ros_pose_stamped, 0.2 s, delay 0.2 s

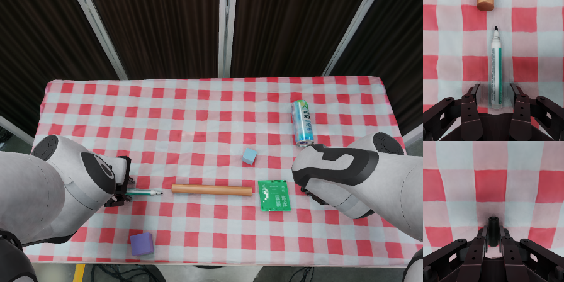R 418 -297 25, -1 18 -98, -100 2 1, 14. L 404 246 28, -1 -25 -97, -100 2 0, 42. Camera 195 -17 887, 40 2 -92, 2 -100 -1
right_pose: {position: {x: 0.4180, y: -0.2971, z: 0.0248}, orientation: {x: -0.696, y: 0.713, z: 0.068, w: 0.059}}
right_gripper: {position: 0.0136}
left_pose: {position: {x: 0.4038, y: 0.2458, z: 0.0278}, orientation: {x: 0.695, y: -0.707, z: 0.089, w: 0.091}}
left_gripper: {position: 0.0417}

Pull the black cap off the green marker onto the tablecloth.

right_pose: {position: {x: 0.4213, y: -0.2957, z: 0.0254}, orientation: {x: -0.697, y: 0.712, z: 0.059, w: 0.062}}
right_gripper: {position: 0.0049}
left_pose: {position: {x: 0.4060, y: 0.2486, z: 0.0919}, orientation: {x: 0.695, y: -0.707, z: 0.091, w: 0.095}}
left_gripper: {position: 0.0436}
